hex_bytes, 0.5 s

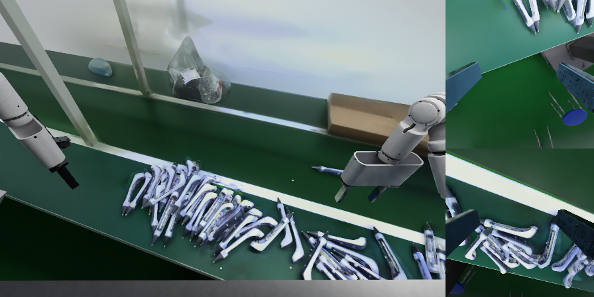R 410 573 341, -1 100 -3, 100 1 2, 94. L -431 472 351, 3 100 -5, 78 -6 -63, 94. Base. Camera 709, 0 72 69, 100 -1 0

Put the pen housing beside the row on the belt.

80080080080080080000080080080080080080000089C81182B
